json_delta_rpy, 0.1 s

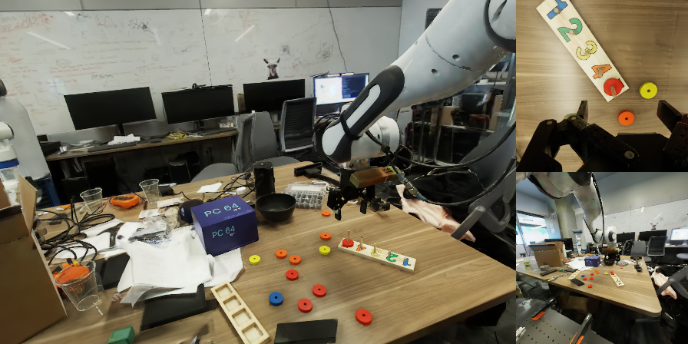R 698 -33 123, 0 1 -100, -5 100 1, 83. Camera 90 385 538, 92 -21 -33, -25 -96 -9

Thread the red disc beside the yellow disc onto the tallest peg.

{}
